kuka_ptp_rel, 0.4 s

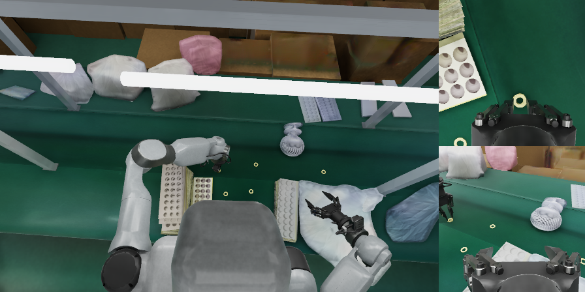R joints 83 -73 -86 116 5 -29 -80, 295 -447 223, 75 33 -57, 40 -91 -1, 89. L joints 158 85 -82 -64 145 -28 -46, 490 -19 15, 0 0 -100, 94 -35 0, 24. Camera 28 -21 1280, 43 0 -90, 1 -100 1

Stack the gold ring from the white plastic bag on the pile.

L: PTP_REL {A1 -0.12, A2 -0.06, A3 -0.02, A4 -0.18, A5 -0.04, A6 -0.08, A7 0.01}
L: GRIP(38.0)
